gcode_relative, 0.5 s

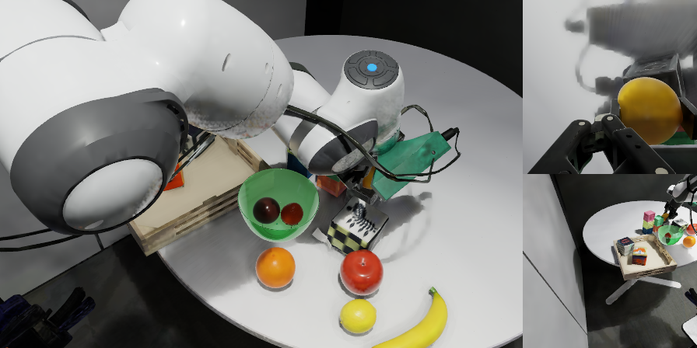R 786 -182 85, 38 5 -92, -88 32 -35, 56. Camera 162 -402 746, 54 42 -73, 62 -79 0

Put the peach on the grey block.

G91 G1 X0.3 Y0.2 Z0.1 A0.0 B0.0 C0.0 S16.5
